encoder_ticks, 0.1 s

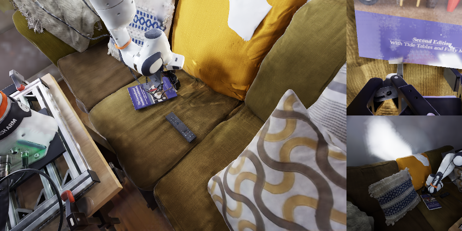R joints 8 76 -2 -98 -1 182 17, 563 53 152, 13 -2 -99, 15 99 0, 60. Camera 253 -470 893, 21 44 -87, 77 -63 -13
2139,2911,2027,931,2033,4115,2244,60

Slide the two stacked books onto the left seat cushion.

2132,2899,2035,903,2023,4116,2236,60
